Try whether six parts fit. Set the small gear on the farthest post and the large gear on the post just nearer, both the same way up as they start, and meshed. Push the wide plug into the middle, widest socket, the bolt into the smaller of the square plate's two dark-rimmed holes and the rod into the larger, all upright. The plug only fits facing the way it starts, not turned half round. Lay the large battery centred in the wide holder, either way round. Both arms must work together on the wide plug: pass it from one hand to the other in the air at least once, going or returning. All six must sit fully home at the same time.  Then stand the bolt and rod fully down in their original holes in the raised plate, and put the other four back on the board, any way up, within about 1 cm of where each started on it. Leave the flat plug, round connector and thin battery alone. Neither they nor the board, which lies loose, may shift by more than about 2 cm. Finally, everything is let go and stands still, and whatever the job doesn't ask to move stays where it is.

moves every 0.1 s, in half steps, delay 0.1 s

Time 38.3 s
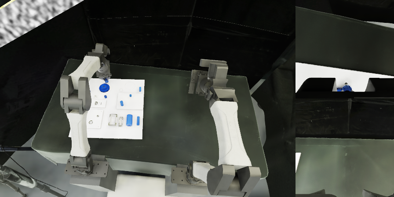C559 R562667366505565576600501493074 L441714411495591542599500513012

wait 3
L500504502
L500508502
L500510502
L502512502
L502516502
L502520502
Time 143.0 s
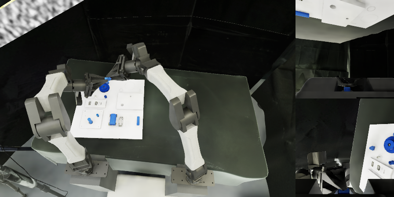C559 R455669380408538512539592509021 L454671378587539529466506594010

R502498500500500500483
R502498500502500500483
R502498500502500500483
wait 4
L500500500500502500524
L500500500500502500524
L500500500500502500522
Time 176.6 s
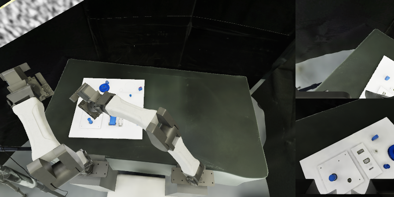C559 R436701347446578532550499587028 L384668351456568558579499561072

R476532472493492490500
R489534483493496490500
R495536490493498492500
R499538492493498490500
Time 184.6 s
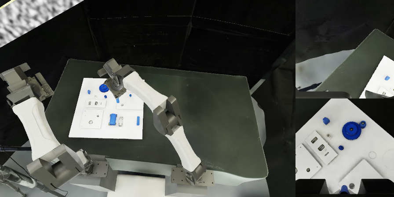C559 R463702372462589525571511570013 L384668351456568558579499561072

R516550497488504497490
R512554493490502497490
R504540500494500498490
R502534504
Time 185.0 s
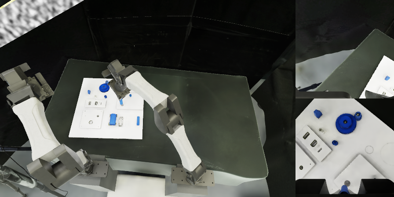C559 R467707372464591521572513568013 L384668351456568558579499561072

R502524504
R504524502
R506522500
R506520500
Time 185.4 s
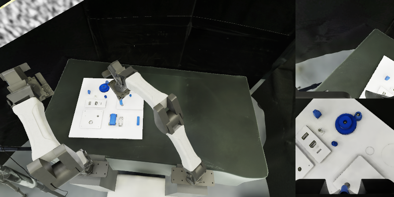C559 R466708372463590522572513568013 L384668351456568558579499561072

R506520498494502498490
R506520498494502498490
R506520498494502498490
R504518498
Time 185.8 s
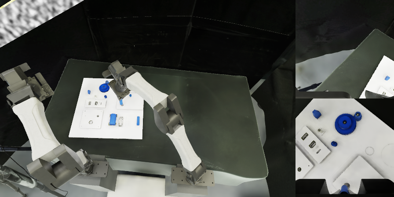C559 R466708373463590522572513568013 L384668351456568558579499561072

R502514498
R500514498
R500514496
R500512498
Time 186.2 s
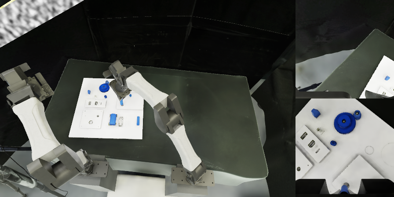C559 R467709372463590521572514568013 L384668351456568558579499561072

R500508498
hold
hold
hold
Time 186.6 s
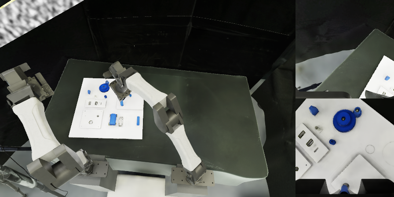C559 R467711372464591520573514567013 L384668351456568558579499561072

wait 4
R502498500
R502500502
R504500502
R504500502
R504500502
R504500504
R502498504
R502498504
R502496504
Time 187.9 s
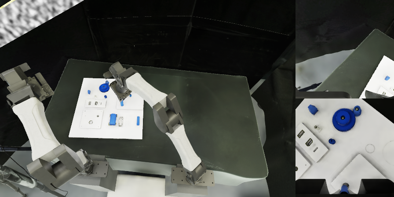C559 R467711372464591520573514567013 L384668351456568558579499561072

hold
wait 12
R500500500
R500502500
R500504500
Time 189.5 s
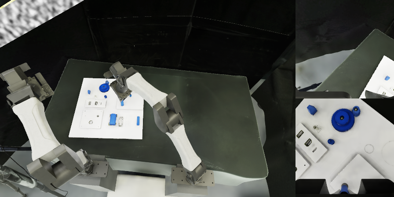C559 R468711372464591520573514567013 L384668351456568558579499561072

R498504500
hold
R500504500
R502504500
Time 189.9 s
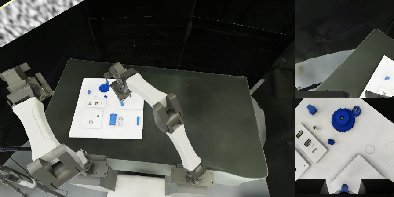C559 R467712373463591520573515567013 L384668351456568558579499561072

R502504502
R502506500
R502506502
R502506500
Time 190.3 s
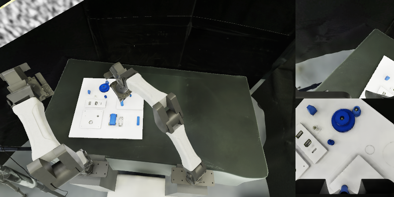C559 R467713373463591520572515567013 L384668351456568558579499561072

R502506500
R502506500
R502504500
R502504500
R502504500
R502504500
R502504500
R502504500
R502504500
R502504500
R502504500
R502504500
R502504500
R502504500
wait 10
R500502498502500500490
R500502498504500500490
R500502496506500502490
R500496496510500501490
R500494494512500501490
R500494496516500501490
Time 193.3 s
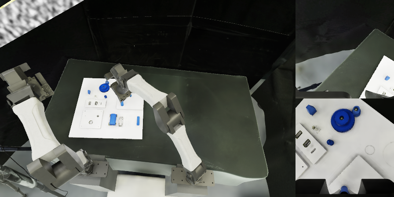C559 R467714373462590522572515567013 L384668351456568558579499561072

R502494496518500501490
R502492496520500499490
R502492496520500499490
R502490496520500499490
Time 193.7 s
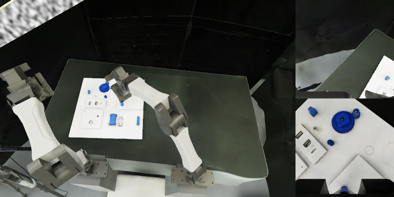C559 R467714372460587528572511568013 L384668351456568558579499561072

R502488496518500501490
R500486496518500501490
R500484496516500501490
R500482496516500499490
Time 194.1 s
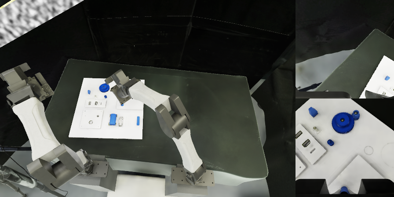C559 R467715372460585534572507569013 L384668351456568558579499561072

R500482496514500499490
R500482496514500499490
R500482496512500501490
R500482498512498501490
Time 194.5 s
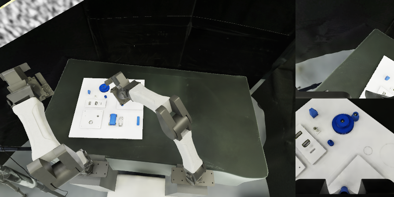C559 R467715371460584538573504568013 L384668351456568558579499561072

R500482498510498501490
R500486498510498499490
R500492498508498499490
R500494498508498499490
